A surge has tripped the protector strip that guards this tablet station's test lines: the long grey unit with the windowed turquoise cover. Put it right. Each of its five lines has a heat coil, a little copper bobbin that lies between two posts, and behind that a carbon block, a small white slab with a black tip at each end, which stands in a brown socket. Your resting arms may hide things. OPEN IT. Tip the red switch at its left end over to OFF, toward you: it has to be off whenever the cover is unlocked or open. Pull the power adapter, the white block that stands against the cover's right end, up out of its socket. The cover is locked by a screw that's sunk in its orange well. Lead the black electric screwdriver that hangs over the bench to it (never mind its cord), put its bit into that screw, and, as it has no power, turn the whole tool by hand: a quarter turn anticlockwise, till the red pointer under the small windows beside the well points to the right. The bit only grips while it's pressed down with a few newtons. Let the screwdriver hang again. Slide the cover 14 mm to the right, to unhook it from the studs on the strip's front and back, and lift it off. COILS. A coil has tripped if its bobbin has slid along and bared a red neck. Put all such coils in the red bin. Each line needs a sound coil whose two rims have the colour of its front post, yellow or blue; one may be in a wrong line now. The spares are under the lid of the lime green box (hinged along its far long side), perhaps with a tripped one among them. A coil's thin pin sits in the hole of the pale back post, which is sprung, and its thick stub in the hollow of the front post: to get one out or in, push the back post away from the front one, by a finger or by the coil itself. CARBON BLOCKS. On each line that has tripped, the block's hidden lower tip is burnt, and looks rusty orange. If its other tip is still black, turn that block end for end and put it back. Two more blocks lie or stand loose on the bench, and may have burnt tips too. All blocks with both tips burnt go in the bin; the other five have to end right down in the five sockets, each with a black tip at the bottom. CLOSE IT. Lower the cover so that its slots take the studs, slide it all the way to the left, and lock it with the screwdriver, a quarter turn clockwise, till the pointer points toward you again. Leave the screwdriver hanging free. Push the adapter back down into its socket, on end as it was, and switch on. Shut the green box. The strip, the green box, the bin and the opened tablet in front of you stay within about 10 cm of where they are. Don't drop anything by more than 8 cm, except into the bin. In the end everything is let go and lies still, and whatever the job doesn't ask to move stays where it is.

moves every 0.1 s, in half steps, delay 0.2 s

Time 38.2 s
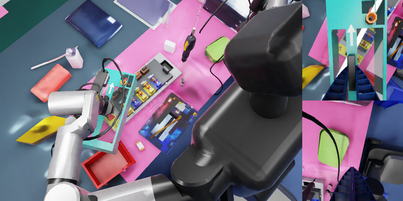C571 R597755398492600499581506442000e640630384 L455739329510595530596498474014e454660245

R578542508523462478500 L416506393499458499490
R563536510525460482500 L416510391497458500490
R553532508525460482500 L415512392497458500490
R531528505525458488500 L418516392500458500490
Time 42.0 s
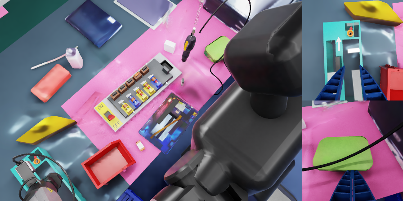C571 R593780405457564564583500556000e640672383 L403750264470589533576501565031e466644214

R495486506 L522476538507504507500
R493482507 L527470550510506510500
R493484507 L522476540509506508500
R493480510 L519480532506504505500
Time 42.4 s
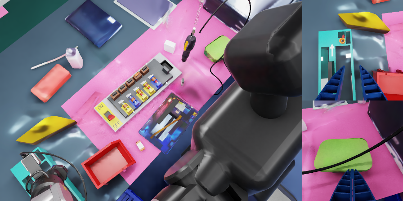C571 R592777405457564564583500556000e641670383 L408745273466585540577501564031e467639213

R493476510 L521476536507504507500
R490488513 L514482529506504505500
R489504514 L506494511
R489512514
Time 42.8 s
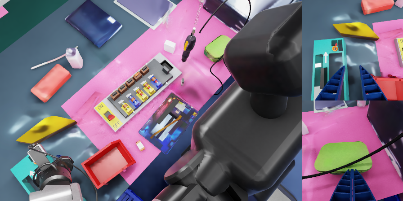C571 R592774406457564564583500556000e641668384 L412741280463581545578501562031e468636213

R488514513
R483490512
R479464510
R466444515
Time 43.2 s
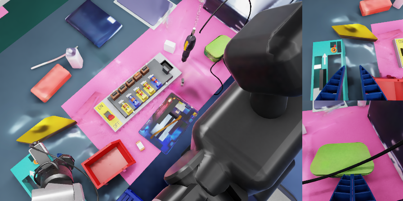C571 R590776409458564564583499556000e640668385 L412740281463581546579501562031e468636213

R455440518
R462456517
R464462526
R463460539
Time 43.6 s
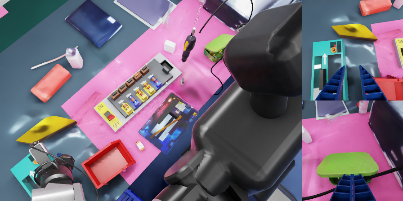C571 R585767411458564564583499556000e639661387 L412740281463581546579501562031e468636213

R460456542
R459470549
R458480556
R459480555
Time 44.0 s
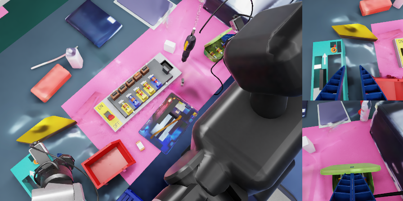C571 R579761417458565564583500555000e638656389 L412740281463581546579501562031e468636213

R463498553
R462520555
R463520548
R469532539
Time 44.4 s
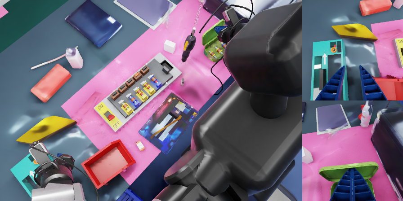C571 R572761428458564564583499556000e635656391 L412740281463581546579501562031e468636213

R474550536
R482534522
R503490489
R519460466
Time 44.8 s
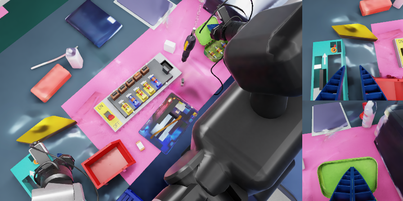C571 R567768435458564564583499556000e631662392 L412740281463581546579501562031e468636213

R529456458
R534474450491500495526
R538488440483498489526
R534494447484496491518
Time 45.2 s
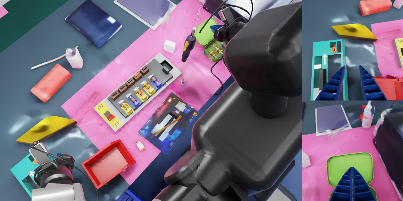C571 R571763429458565564583499556003e634658391 L412740281463581546579501562031e468636213

R528504455486496489500
R526516458483496486500
R519514463483496489500
R512508476488498492500
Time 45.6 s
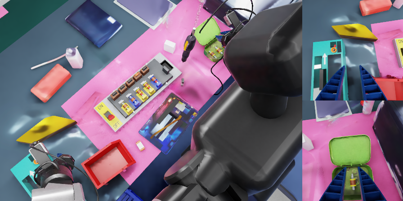C571 R578763418463575554582499557025e637651390 L412740281463581546579501562031e468636213

R511508480491498495500
R505506483493498496500
R508506486494498495500
R505502489494498497500
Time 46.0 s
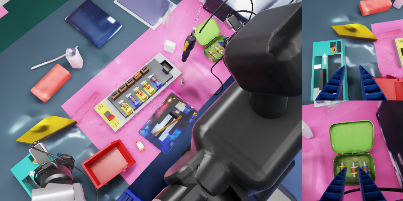C571 R581766412467582547581500559025e637649390 L412740281463581546579501562031e468636213

R505502491494498497500
R504502493
R500502494497498497500
R503502491
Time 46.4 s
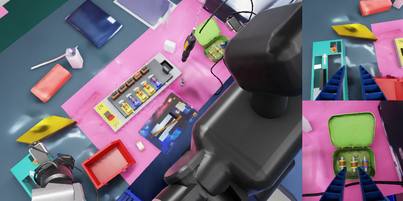C571 R583767409468585543581500559025e637648390 L412740281463581546579501562031e468636213

R501500493496498499500
R501500496
hold
hold
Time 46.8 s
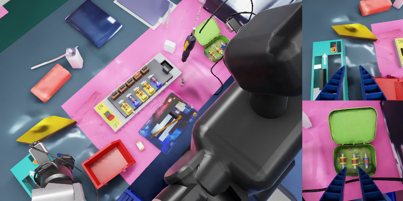C571 R584768407470586540580500560025e637648390 L412740281463581546579501562031e468636213

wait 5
L505494521514504500500
L512490542528508499500
L517490549534506496500
L520492552535506495500
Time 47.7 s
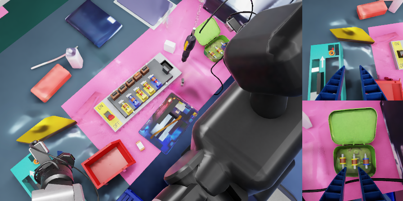C571 R584768408470586540580500560025e637647390 L413739284464577553580497560031e468637213

L523490557537508496500
L523490560540506496500
L524490562542500493500
L527492561542496493500
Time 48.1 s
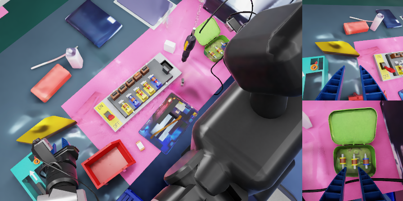C571 R584768408470586540580500560025e637647390 L417736295468564570583482553031e467641213

L532492566535492492500
L533496567527490489500
L539496570521492490500
L541498567519490488500
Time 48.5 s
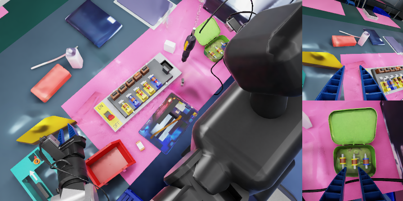C571 R584768408470586540580500560025e637647390 L422734308469543585580464548031e466653213

L547502564514488485500
L550506564511490483500
L557510562507492481500
L558512561501492484500
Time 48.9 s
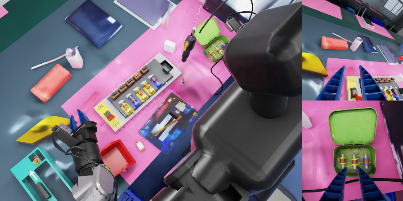C571 R584768408470586540580500560025e637647390 L431734323465535587572451549031e466665214

L565518556497490483500
L568522553495490485500
L574528550488492486500
L573530547484492488500
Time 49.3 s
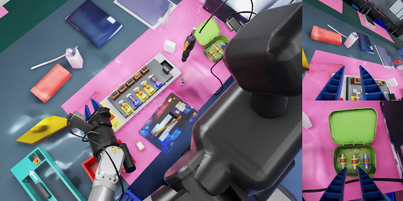C571 R584768408470586540580500560025e637647390 L441737332463538585564445553031e465671219

L579532544477498492500
L580536540472504495500
L579534539467510499500
L579536536466512504500
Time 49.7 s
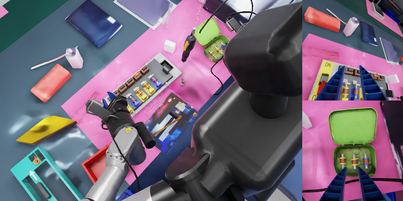C571 R584768408470586540580500560025e637647390 L457746342462554575556449565031e461679234

L576536533463516507500
L574538529462518508500
L567532528464516512500
L567534525464516515500
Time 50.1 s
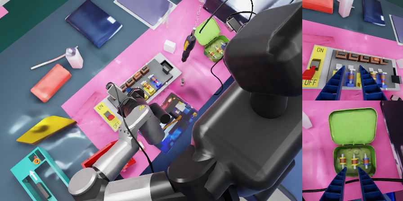C571 R584768408470586540580500560025e637647390 L473754347467572561564469571031e461685253

L561532522465514517500
L557528518467512518500
R503520508500496500500 L533540512482506510500
R505540518500490500500 L510554507496502504500
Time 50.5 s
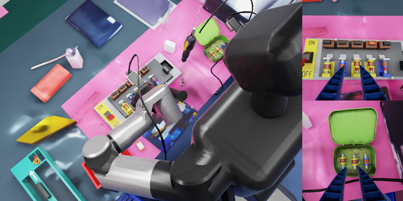C571 R584768408470586540580500560025e637648390 L486761351464582544572495569031e466689274

R507532513 L498540496
R507512501 L504514496
R501504496
R500502494
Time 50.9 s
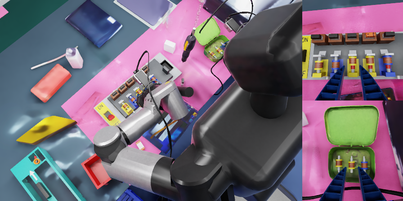C571 R584772411468586539577499564025e636650390 L489769352462583541574501568031e471692280

R500502494
R501502496
hold
hold
hold
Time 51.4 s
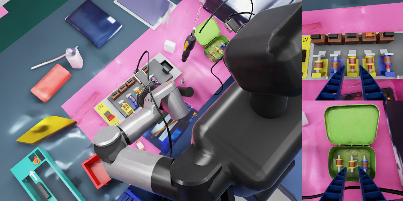C571 R584773410468586539577500564025e636650390 L489769353462583541574501567031e472692280

hold
L496510504
L490520510
L489522512
L492520509
L495516506
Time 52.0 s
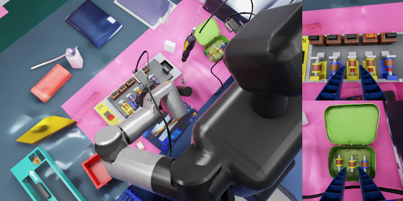C571 R584773410468586539577500564025e636650390 L488771354461583541574501568031e472693280

L497510503
L497510503
L499510504
L497512503
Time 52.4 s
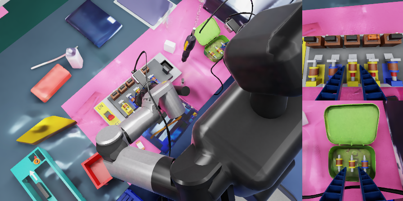C571 R584773410468586539577500564025e636650390 L486774355461583541574501568031e473693281

L497512506
L496510504
L499506501499500499469
L500502500499500499469
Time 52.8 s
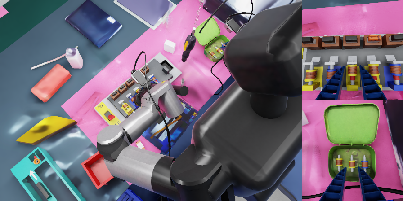C571 R584773410468586539577500564025e636650390 L486775356461583541574501568031e473694281

L503502500500500500482
L503502500500500500483
L503500500500502500483
hold
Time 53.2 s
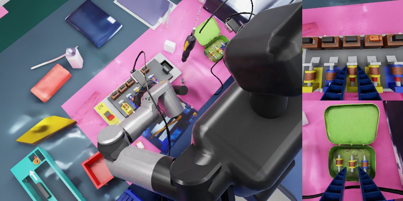C571 R584773410468586539577500564025e636650390 L485776356461583541574501568019e474694281

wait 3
L497500503
L493500507
L490498510
L488498513
L490498510
